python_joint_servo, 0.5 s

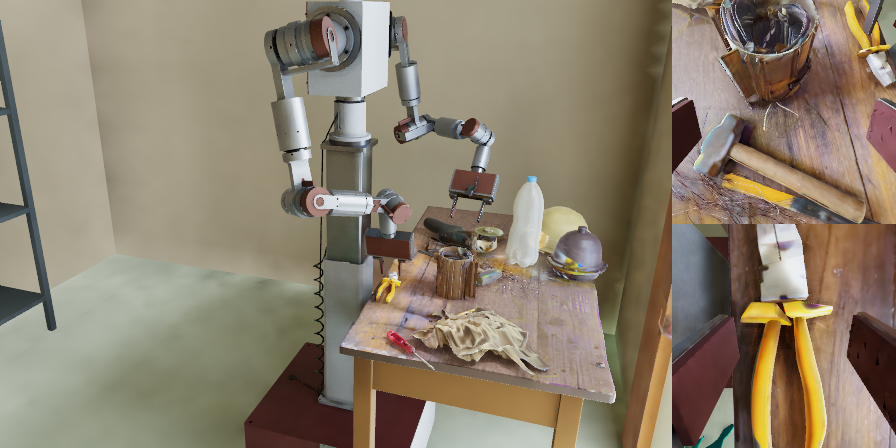R joints 103 -83 -143 -76 29 64 -47, 162 -41 67, 0 34 -94, 100 2 1, 51. L joints -97 -75 133 -99 -49 71 58, 367 146 220, -9 -63 -77, -99 13 1, 84. Torso joints 364. Base. Camera 597 -1787 884, -32 88 -34, 94 34 0
right.servo_j([1.799, -1.449, -2.501, -1.329, 0.515, 1.120, -0.816])
right.gripper.move(0.051)
left.servo_j([-1.685, -1.311, 2.327, -1.722, -0.850, 1.235, 1.020])
left.gripper.move(0.084)
torso.move(0.364)
base.move(0.000, 0.000, 0.000)

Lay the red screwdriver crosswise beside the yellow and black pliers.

right.servo_j([1.734, -1.493, -2.315, -1.350, 0.390, 1.094, -0.613])
right.gripper.move(0.050)
